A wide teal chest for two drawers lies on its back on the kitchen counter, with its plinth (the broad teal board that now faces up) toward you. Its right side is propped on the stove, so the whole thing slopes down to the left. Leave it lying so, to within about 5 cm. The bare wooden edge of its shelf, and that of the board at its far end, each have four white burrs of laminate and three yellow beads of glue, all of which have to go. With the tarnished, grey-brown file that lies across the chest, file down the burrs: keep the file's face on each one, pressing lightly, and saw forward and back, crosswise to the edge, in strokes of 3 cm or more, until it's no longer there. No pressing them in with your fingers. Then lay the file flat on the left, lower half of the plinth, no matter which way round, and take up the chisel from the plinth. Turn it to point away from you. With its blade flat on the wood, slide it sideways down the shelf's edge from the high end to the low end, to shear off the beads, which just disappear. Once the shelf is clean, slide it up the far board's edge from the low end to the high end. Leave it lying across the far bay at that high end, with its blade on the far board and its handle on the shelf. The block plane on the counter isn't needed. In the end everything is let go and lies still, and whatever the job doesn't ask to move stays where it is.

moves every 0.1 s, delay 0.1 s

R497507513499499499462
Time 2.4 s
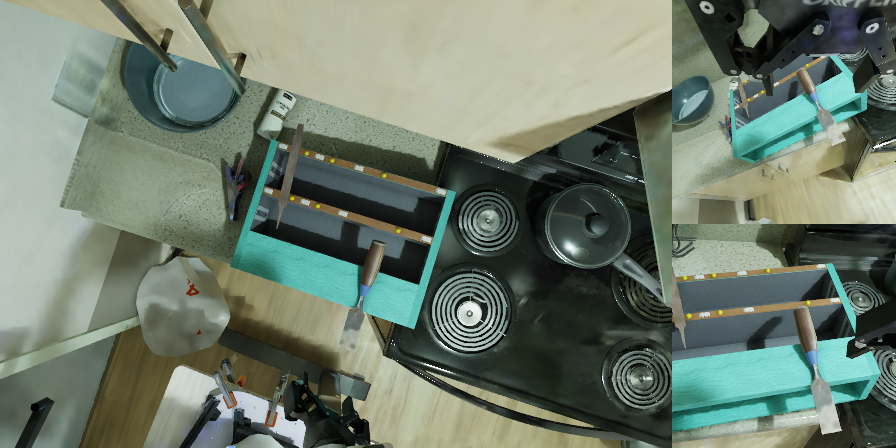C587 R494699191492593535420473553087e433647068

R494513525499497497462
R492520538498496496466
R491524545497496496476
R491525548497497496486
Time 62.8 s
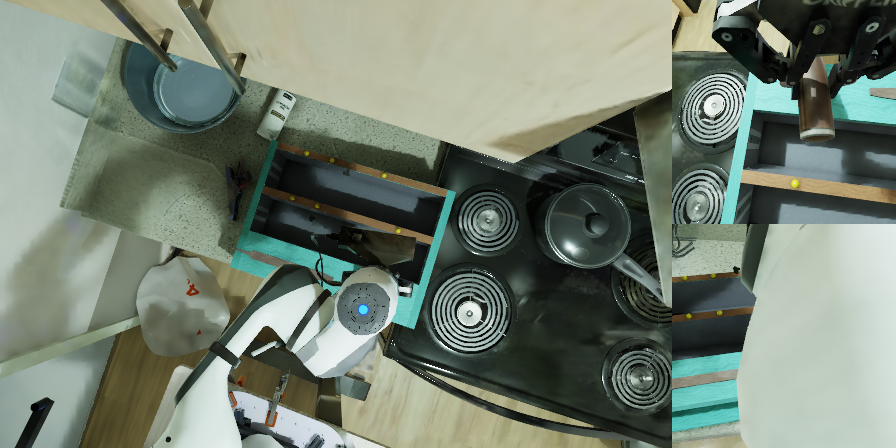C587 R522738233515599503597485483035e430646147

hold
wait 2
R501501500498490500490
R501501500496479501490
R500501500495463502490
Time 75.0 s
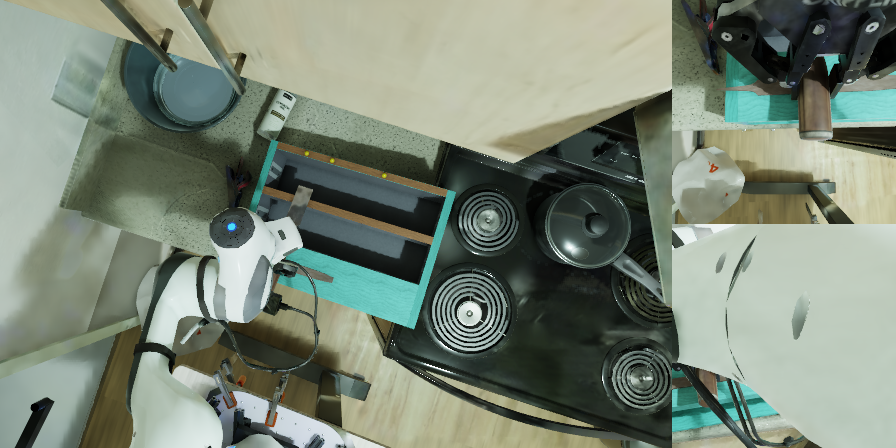C587 R461759237505597477405512530036e442643145

R460509520499503497490
R459509520499503497490
R467498517500503496490
R476486515502503496490
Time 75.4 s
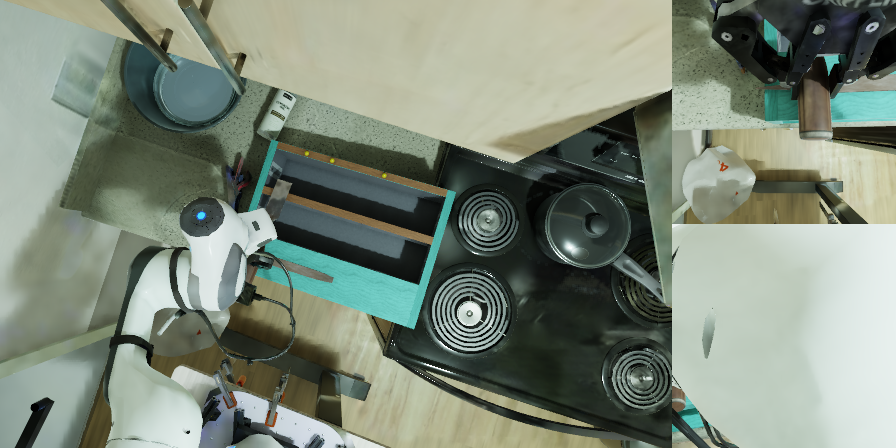C587 R448760241505597476405512530036e439645148

R492481524504503496490
R504479533504503496490
R514486541504503496490
R520494547502503496490
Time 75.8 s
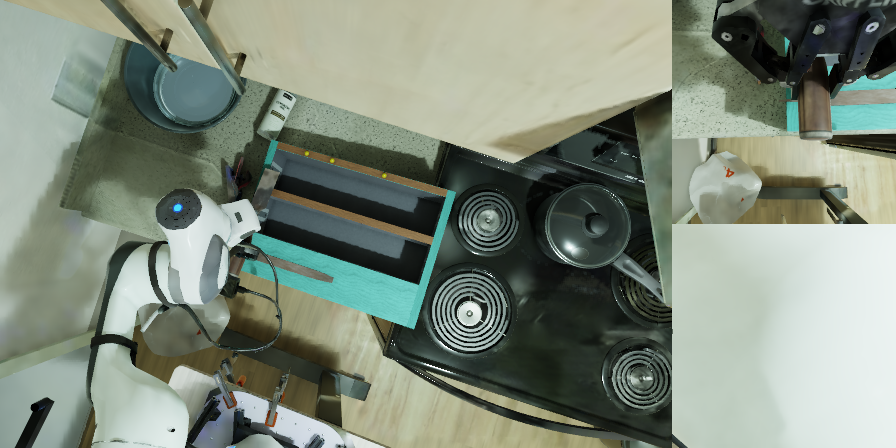C587 R446753248506598481406511531036e437646150

R521504548501502496490
R516509539499501497490
R513511536499500497490
R510510532
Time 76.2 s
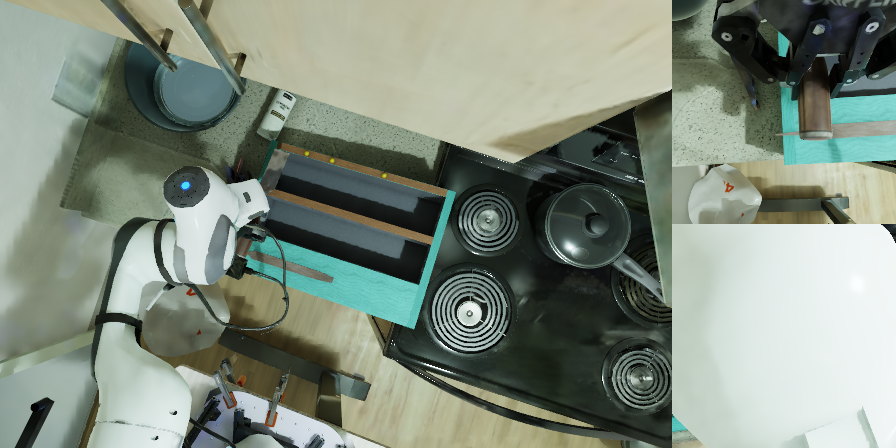C587 R451753258507598482407512533035e436650156

R508508530
R507506527
R507506524
R506506521
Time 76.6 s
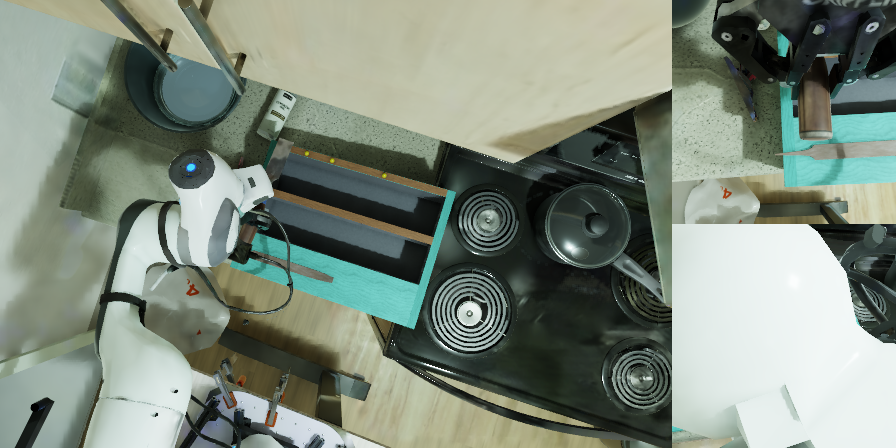C587 R453753264508598482407513533035e435654161

R505506519
R505506518
R504506517500500498490
R504506516e503512513
